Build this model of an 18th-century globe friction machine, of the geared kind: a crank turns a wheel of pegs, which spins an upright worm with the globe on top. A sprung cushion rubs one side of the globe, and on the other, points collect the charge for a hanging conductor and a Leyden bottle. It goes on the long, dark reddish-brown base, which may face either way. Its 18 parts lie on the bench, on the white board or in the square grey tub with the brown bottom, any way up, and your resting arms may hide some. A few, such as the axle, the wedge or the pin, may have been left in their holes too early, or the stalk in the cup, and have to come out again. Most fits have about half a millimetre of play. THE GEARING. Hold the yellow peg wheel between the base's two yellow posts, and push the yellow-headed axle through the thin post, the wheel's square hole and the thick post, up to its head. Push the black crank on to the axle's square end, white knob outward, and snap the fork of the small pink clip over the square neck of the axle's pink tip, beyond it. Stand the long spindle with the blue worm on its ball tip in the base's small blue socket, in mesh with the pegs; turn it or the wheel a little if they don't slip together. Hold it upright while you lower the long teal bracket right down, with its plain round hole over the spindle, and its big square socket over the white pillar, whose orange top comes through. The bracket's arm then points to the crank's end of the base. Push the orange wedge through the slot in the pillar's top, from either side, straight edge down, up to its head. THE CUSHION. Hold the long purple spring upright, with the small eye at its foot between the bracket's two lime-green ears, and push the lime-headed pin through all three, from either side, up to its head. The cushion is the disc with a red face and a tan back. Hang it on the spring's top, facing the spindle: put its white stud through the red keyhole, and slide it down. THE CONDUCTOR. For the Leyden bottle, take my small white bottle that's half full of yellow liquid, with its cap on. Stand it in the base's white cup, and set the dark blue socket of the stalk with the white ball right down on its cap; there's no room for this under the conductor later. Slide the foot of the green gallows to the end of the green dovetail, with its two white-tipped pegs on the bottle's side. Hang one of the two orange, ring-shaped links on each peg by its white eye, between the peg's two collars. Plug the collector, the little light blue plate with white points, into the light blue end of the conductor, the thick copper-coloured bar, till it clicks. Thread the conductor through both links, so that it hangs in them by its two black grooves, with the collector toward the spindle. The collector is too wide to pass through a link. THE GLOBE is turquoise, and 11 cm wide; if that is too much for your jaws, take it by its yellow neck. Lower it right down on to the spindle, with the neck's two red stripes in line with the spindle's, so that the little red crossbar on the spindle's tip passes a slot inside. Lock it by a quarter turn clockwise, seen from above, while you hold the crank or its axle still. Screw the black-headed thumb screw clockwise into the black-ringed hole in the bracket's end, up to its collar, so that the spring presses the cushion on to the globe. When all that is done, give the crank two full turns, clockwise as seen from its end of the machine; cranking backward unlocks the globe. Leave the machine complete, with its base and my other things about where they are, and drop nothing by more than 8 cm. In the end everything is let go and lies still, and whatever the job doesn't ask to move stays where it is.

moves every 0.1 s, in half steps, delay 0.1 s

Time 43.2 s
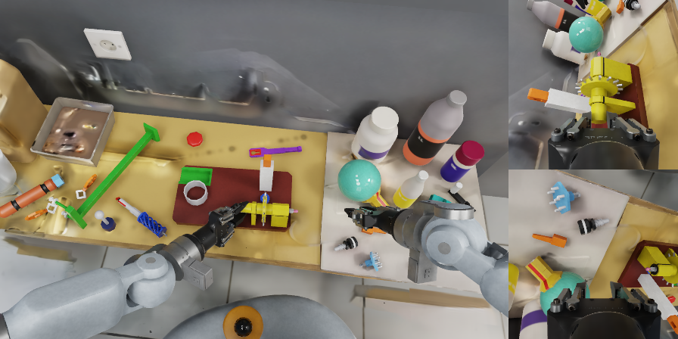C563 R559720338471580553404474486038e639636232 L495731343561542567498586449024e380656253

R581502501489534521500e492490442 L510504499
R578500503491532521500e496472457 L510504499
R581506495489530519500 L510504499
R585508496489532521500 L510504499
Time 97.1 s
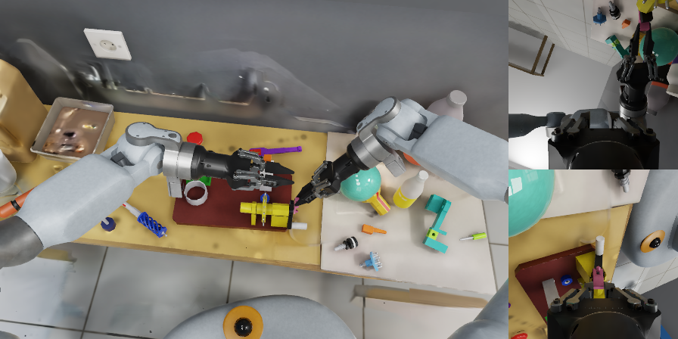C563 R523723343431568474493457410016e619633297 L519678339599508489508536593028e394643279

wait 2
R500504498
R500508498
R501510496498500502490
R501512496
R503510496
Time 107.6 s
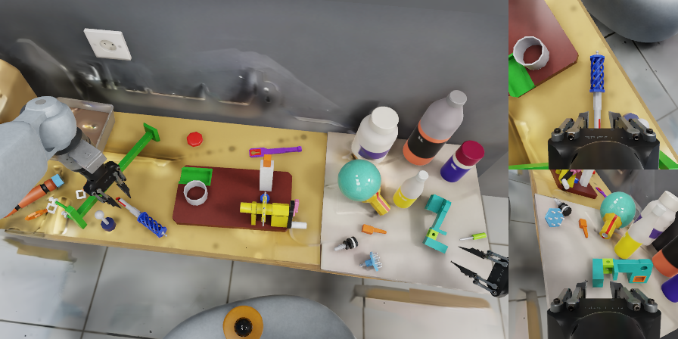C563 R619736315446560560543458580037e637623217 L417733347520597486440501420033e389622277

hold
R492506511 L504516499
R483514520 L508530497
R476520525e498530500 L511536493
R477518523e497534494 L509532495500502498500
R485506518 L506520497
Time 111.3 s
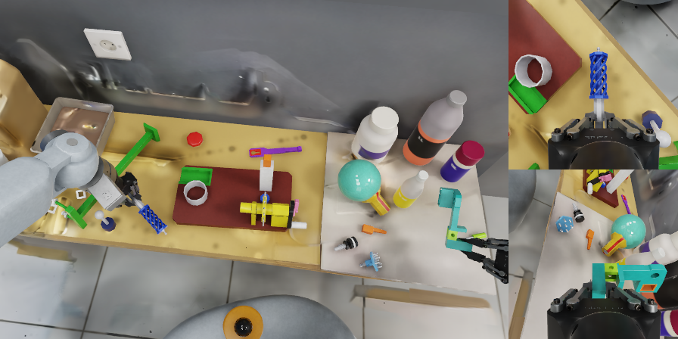C563 R614718317452570552507444582020e631623201 L425734349510598516425518437016e380620266

R476452513506486483490 L535478499518512502490
R466450513508482475490 L531474506525514508490
R466454515508486485490 L531480498516512504490
R461462519508486487490 L529484498516510504490
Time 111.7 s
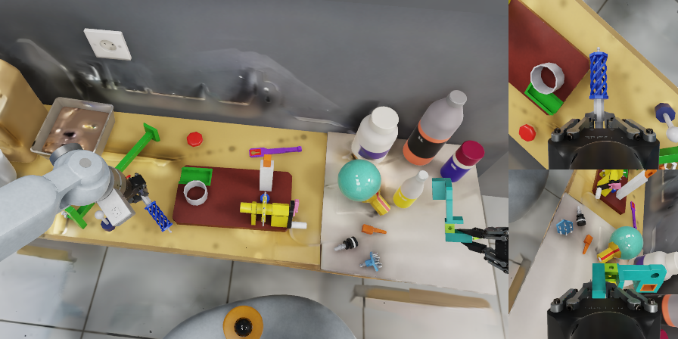C563 R609709319456575550490440580020e629621197 L431729350508595530418524447016e377620261

R454464524509484479490 L527480508523512507490
R448462525508484483490e506482513 L533482498518512504490
R444466529506484485490e511478522 L533484498518512504490
R444472529507484481490 L532482504522512505490
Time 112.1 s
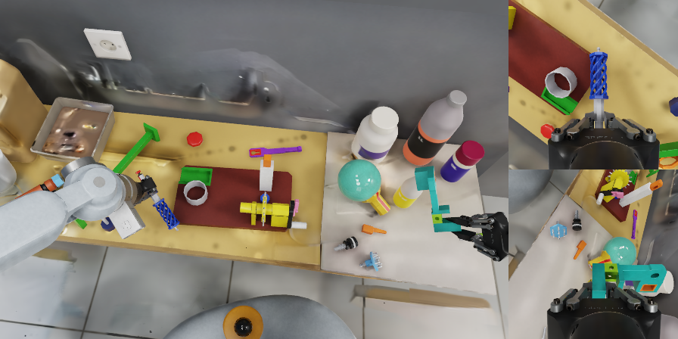C563 R601703323461577550475439575020e630619199 L437725351507590543414527457016e376619259

R435470529509482481490 L536484499518512504490
R435472531509484481490 L535486499517510506490
R431472535509484481490e520486547 L536486501519510507490e500516500
R427472534506482483490e523482556 L542488500520512505490e500520502
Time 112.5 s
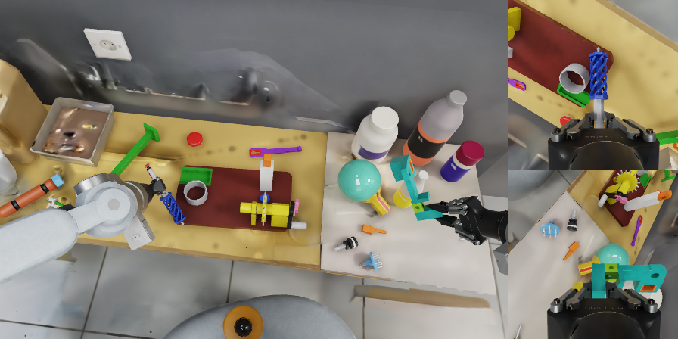C563 R591698329468580550458441569020e633618205 L443721353506583556409528468016e376620259

R453484518503488490490 L529494498512508502490
R455484518506490489490 L529492498512508504490
R446484527506488483490 L536488503517510506490
R423478530506482483490 L547490498517512506490
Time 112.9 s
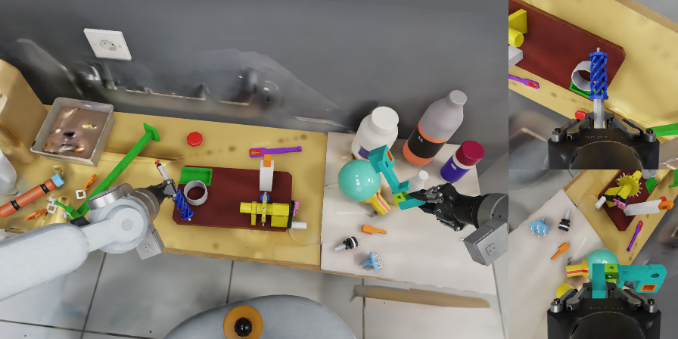C563 R581695334472582550447444563020e636616214 L449718355507576565407528478016e376622260

R451482519506490489490 L529498496510506503490
R451482521508490489490e511492554 L531496498512506504490
R442484526506488483490e511494578 L538490503517510506490
R426484526507482481490 L551492499517512506490
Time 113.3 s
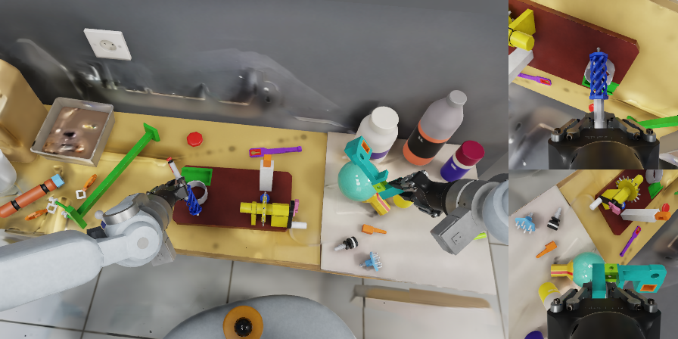C563 R571692340478583551436448557020e639617226 L456715356508568573405526486016e378623263

R451486515505488491490 L531498496509506505490
R451488515506488489490 L535498497511508506490e512520516
R444486525507488481490 L546490504519510507490e519528523
R424482526506482483490 L557492500519512507490
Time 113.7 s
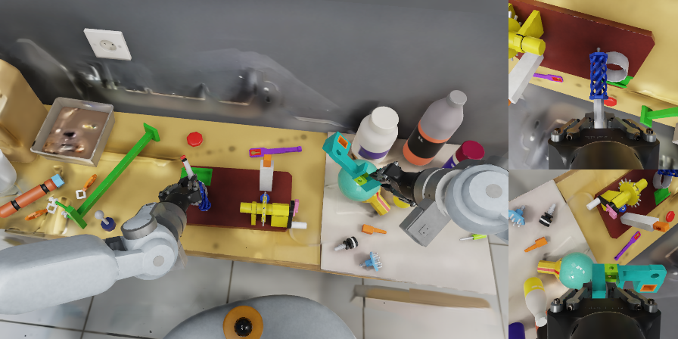C563 R561690344484584552426455549020e640618243 L464713357510559580403522495016e382626268

R426482526509482481490 L563492501521512509490
R428484526509482477490 L567494499523512509490
R437486518506484483490 L555498498517510506490e527540524
R441488518508484483490 L553502499517510508490e526550518
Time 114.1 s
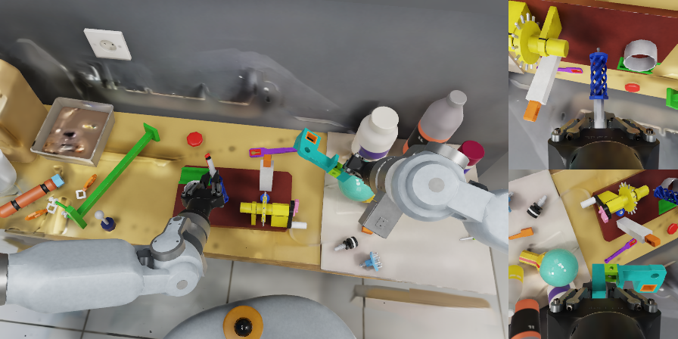C563 R548688348490583554414465538020e637622266 L477710358514546588402516507016e389631277

R447490521509484479490 L560498504521510511490
R452494513506486485490e463522578 L556500502517510506490
R462496513506488483490e463520565 L542506502515508508490e525544510
R466502509505488480490 L536508503515508510490e520550503
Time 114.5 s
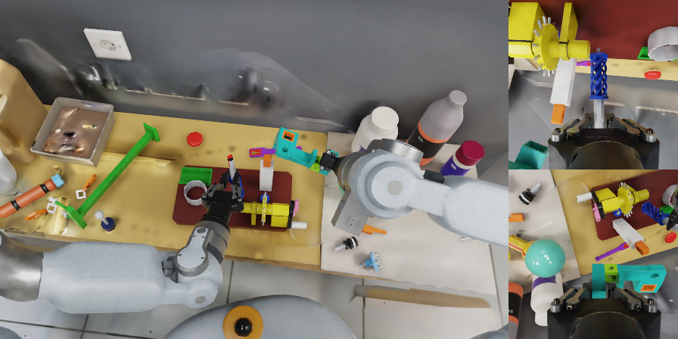C563 R539686352496581558407476527020e630625283 L488708359518534592402508516016e395639281

R465502507504486484490 L538508499513506506490
R479500505503492490490 L522504501510504503490
R487502504503494490490 L518508499506504503490
R489502505506492489490e483482524 L514508500e507528495
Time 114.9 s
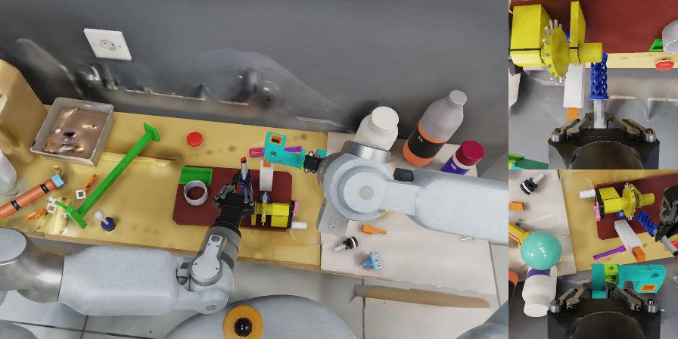C563 R534686353500580560403486520020e623626292 L494709359520527594402503520016e399646283

R490504503503492490490e485476522 L518510499504502503490e505532493
R494500503503494492490 L512506500
R493498505503496492490 L510506501
R494500503503496492490 L510502501504502501490
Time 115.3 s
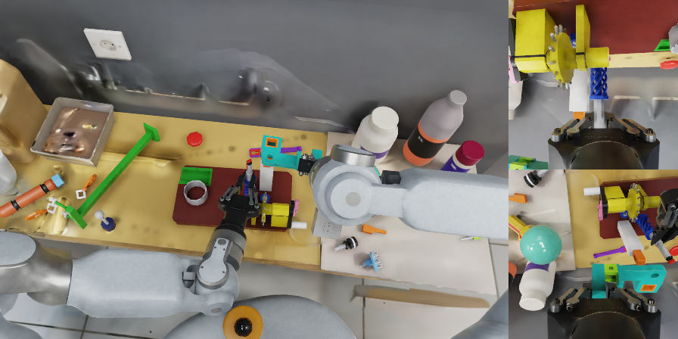C563 R532687354503578562401492515020e620623296 L497710359521525594402501521016e401650282

R494504503503494492490e488476516 L506500501
R498508502503494490490e486468516 L500504498e495516489
R499504504504492488490 Le493516489
R498502502503496492490
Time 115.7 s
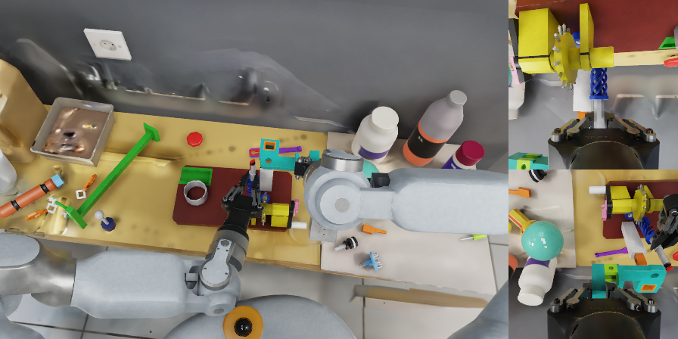C563 R531689354505577564401498510020e618621300 L499710359522524595403500522016e401651282

hold
hold
hold
hold
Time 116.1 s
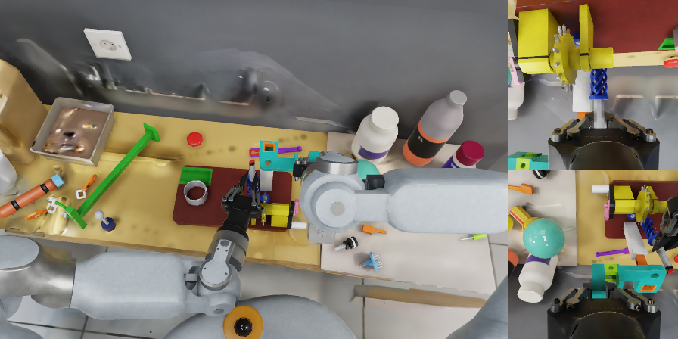C563 R531689354507576564400500510020e617620301 L498710359522524595403500522016e401653282

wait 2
L506502501498494500490
L510502499498488502490
L523500497498486502490
L520502499498486500490
L524502499500484500490e544556500
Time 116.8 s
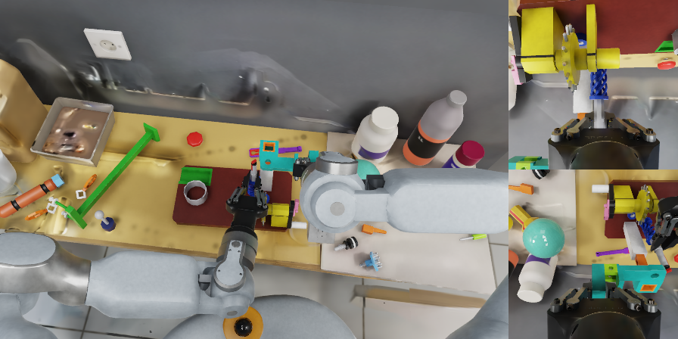C563 R531689354507576565400500510020e617620301 L500711359513525596401499513016e407657284

L525504497500480500490e554570491
L531506496498478498490
L529502498500478498490
L520500501500488498490e538558477
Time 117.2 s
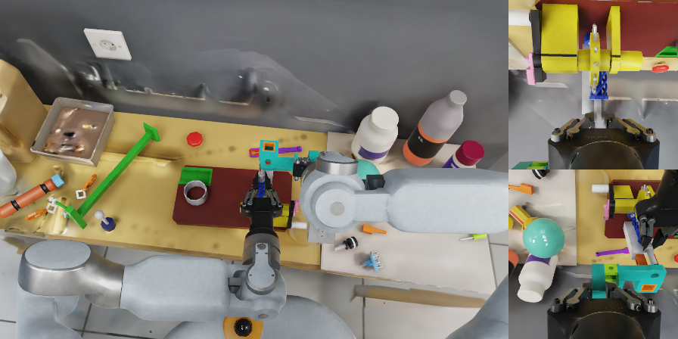C563 R531689354507576565400500510020e617620301 L504711358498525597400499498016e417667283

L508504497e505554460
L493512495
L499506494
L501504494e499536465
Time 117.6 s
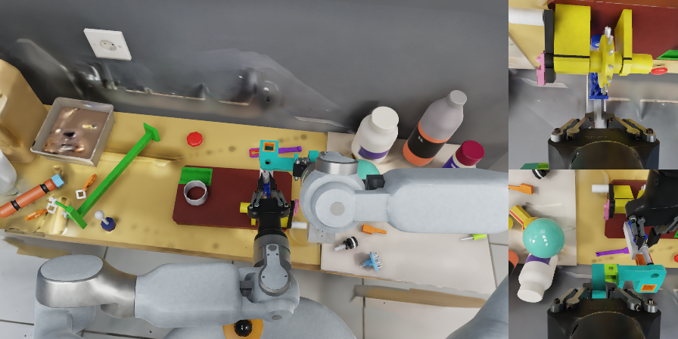C563 R531689354507576565400500510020e617620301 L506712357495525597400500495016e420675279

L499508494e498548455
L495516491
L501512494498514500490
L505514497498532502490e432490464
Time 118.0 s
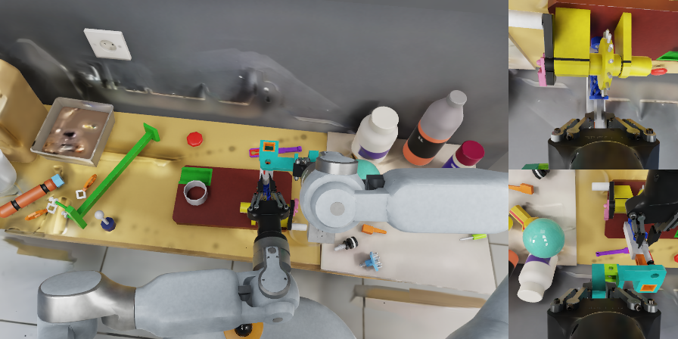C563 R531689354507576565400500510020e617620301 L506712357498524597400500498016e418680273

L497516494498536502490e417480458
L493520493498534500490
L493520493498520502490
L493520493495504503490
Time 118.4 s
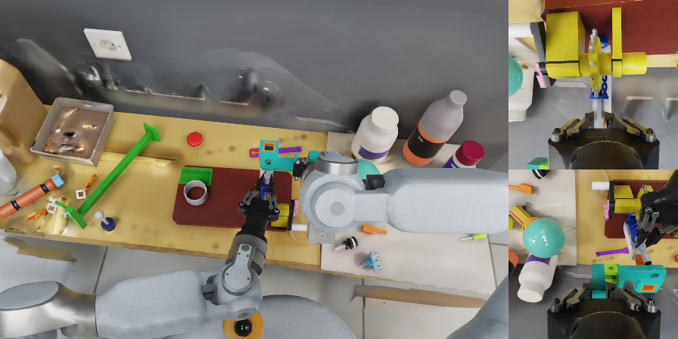C563 R531689354507576565400500510020e617620301 L507712357521523595402501522016e405676268

L497520492495500503490
L497520492
L497520492
L497520492
L497520492
L497520492
L497520492
L497520492
L497520492
L497520492
L497520492
L495518489495490503490
L496516487494480503490
L502514484494478503490
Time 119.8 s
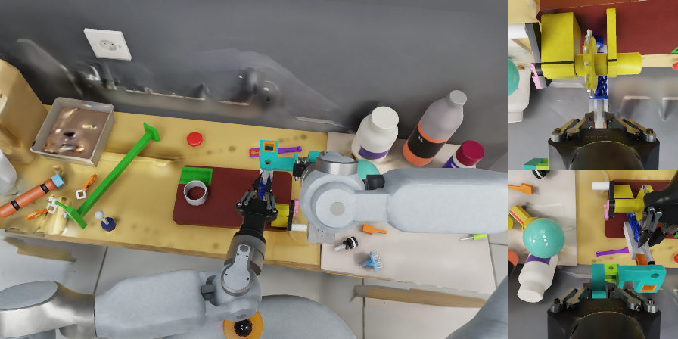C563 R531689354507576565400500510020e617620301 L506712357517523596401499517016e406676268

L502512486494478501490
L501514490496488501490e531538480
L501516496e512532471
L499520496
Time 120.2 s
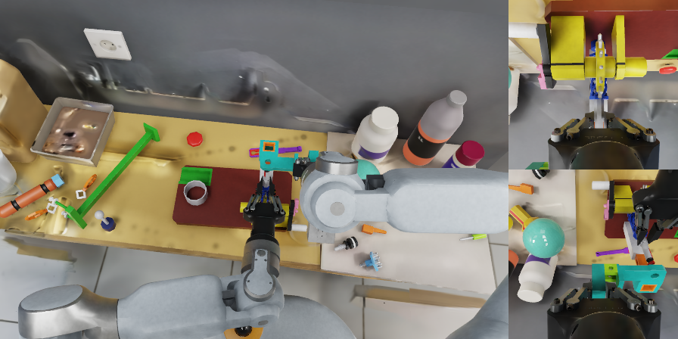C563 R531689354507576565400500510020e617620301 L506713355506525597400499506016e413682267

L499520496
L499516496
L498518498e505520477
L499518496e505520478
